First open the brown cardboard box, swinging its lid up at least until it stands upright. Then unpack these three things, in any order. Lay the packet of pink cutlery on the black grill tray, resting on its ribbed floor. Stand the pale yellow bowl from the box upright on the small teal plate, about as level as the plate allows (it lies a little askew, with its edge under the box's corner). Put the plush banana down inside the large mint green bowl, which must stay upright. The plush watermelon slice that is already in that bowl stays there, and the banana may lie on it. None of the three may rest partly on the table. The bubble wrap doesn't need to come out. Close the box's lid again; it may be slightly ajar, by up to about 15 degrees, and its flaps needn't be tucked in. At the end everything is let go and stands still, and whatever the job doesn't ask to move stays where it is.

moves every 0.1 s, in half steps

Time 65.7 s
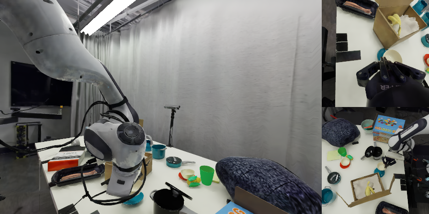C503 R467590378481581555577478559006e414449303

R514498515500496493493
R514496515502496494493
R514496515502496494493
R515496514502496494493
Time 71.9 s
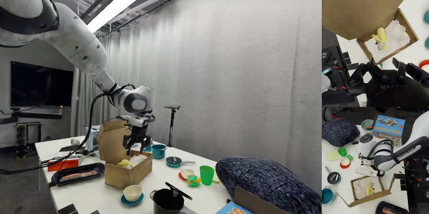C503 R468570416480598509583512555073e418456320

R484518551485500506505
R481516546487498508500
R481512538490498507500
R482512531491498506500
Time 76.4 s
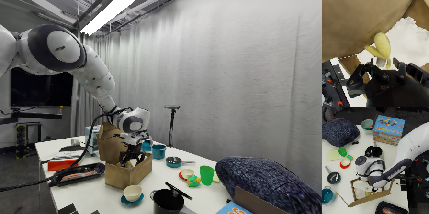C503 R460597428479598504584517551068e422469337

R497506500504498498460
R496506499504500498460
R497504498503500500460
R496502495502500501460
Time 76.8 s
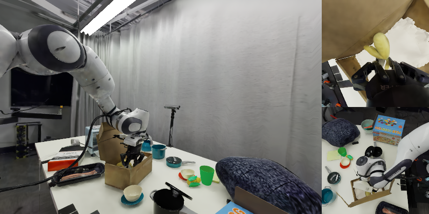C503 R460598428480598505584515552039e422469337

R496500495502500501460
R496498495500500500462
R496498495500500500462
R498498496499500502462
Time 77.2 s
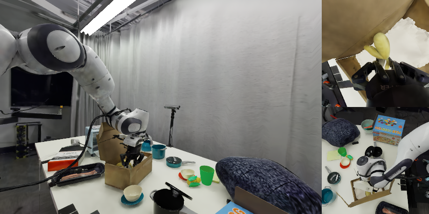C503 R459598428480598506584514552038e422469336

R498498496
hold
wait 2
R505472496
R510444493
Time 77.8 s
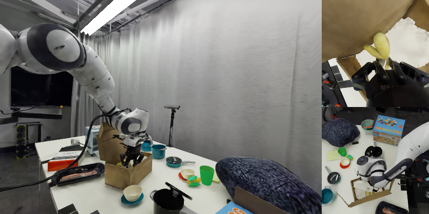C503 R459597428479598506584515552038e422468335

R522400487498502499490
R533362482498504499490
R550340470498512496490
R563334463495518494490
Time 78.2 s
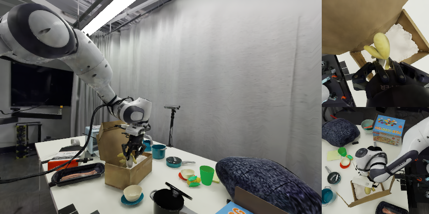C503 R463580425478597507585515550038e420462329

R588354446494526491490
R605378437493532490490
R609426435492530491490
R606462439490528493490
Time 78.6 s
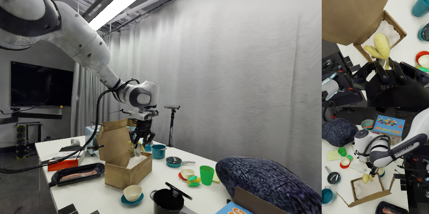C503 R476563416482598510591513539038e418456320

R601486446490524493490
R579496465490518493490
R578498466490518493490
R582500467490518493490
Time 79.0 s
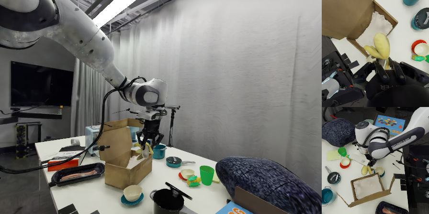C503 R486562408484598510594512531038e420456318

R594500461490520493490
R586500469492518494490
R591500469493518492490
R594500468492520491490
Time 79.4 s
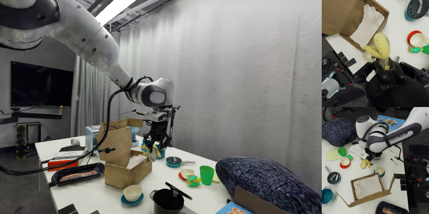C503 R496563401486599510597512524038e422457317

R601500466492520491490
R590498473492518491490
R596500472492518491490
R597500471492518491490
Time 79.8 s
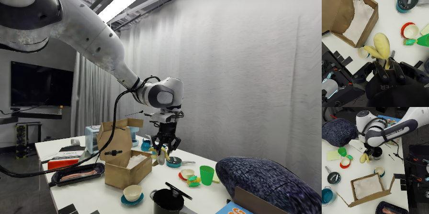C503 R506563395488599510598510516038e425458317

R606500465492520491490
R593500473490518493490
R596500469490518493490
R598500469490518493490
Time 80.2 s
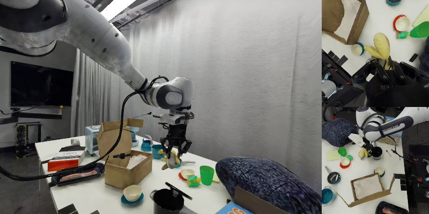C503 R517564389491599510599508508038e429459317

R604500465490520493490
R590498470492518494490
R591500469491518496490
R594500468491520496490
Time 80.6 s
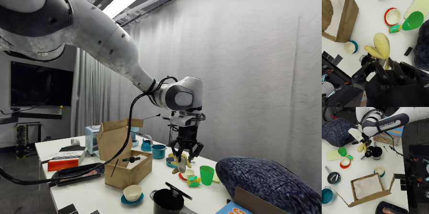C503 R528564382494599509600506501038e433462318

R601498466492520494490
R590498473494518495490
R592500471494518495490
R593500473492520497490
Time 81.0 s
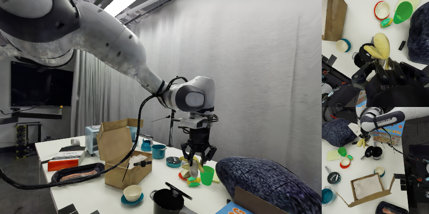C503 R539565375496600508600504494038e437465318

R600500470494522495490
R588498479495518496490
R589500475495518496490
R590500470494520495490
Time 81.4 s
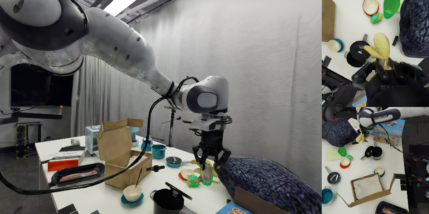C503 R549565369498600507599503486038e442469319

R598500463494522495490
R586500472494518495490
R584502468495518496490
R583502463495520496490
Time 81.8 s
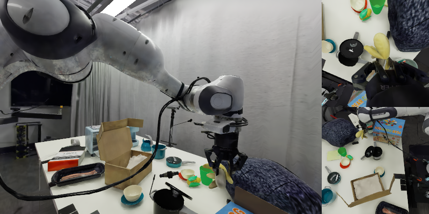C503 R559566362500600506598501478038e447473319

R588502453494522495490
R576500462494518495490
R574502458494518495490
R572502454494518495490
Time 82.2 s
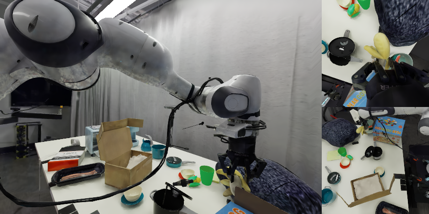C503 R568567353502600505595500470038e452477317

R575502447494520495490
R566502455495518496490
R565502451495518496490
R561502449494518495490
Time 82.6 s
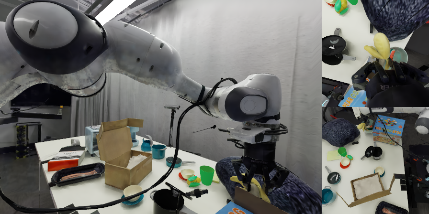C503 R576568343503600504593498463038e456481315

R559502449494518495490
R555502454494516495490
R542500474495512496490
R537500480495512496490
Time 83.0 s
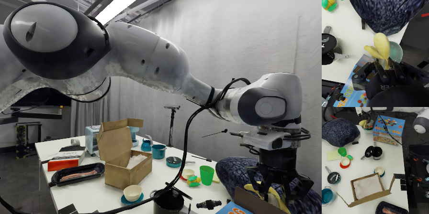C503 R581568334505600503590497457038e459484313

R532498487495510496490
R532498487495510496490
R531498488495510496490
R530498490495508496490
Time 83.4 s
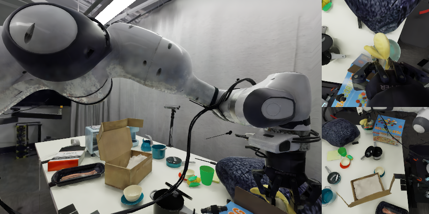C503 R583569330506600502589496455038e460485312

R530498493494508498490
R529498494494508498490
R529498494497508498490
R528498496497506498490
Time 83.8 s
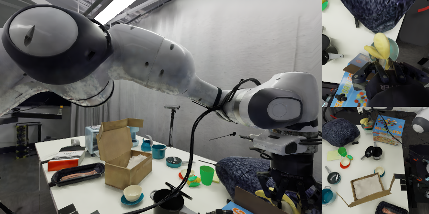C503 R584569328506600502588496453038e461486311

R523498500497506498490
R521496506496504499490
R517496510496504499490
R518496513494504498490
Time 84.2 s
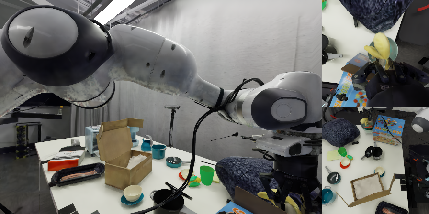C503 R585569327506600502588496452038e462487310

R516496512495504496490
R517496510
R516490509
R513486510
